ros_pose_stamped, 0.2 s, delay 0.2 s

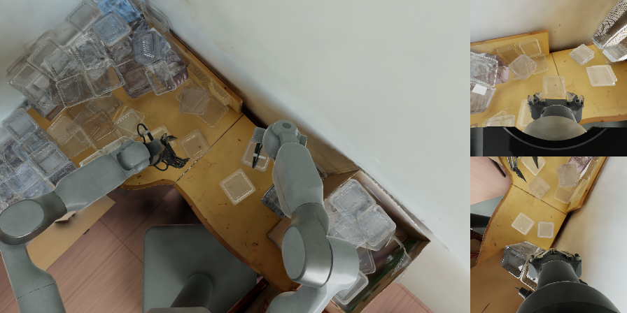R 549 -323 236, 8 -8 -99, 95 -29 10, 0. L 582 9 89, 25 -43 -87, -86 -51 0, 89. Camera 346 -172 1479, 14 -1 -99, -2 -100 0
right_pose: {position: {x: 0.5491, y: -0.3234, z: 0.2363}, orientation: {x: 0.803, y: 0.593, z: 0.009, w: 0.057}}
right_gripper: {position: 0.0000}
left_pose: {position: {x: 0.5816, y: 0.0092, z: 0.0891}, orientation: {x: 0.840, y: -0.477, z: 0.223, w: 0.127}}
left_gripper: {position: 0.0887}

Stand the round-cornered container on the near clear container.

right_pose: {position: {x: 0.5491, y: -0.3232, z: 0.2363}, orientation: {x: 0.803, y: 0.593, z: 0.009, w: 0.058}}
left_pose: {position: {x: 0.6006, y: -0.0266, z: 0.0692}, orientation: {x: 0.840, y: -0.476, z: 0.224, w: 0.130}}
left_gripper: {position: 0.0892}
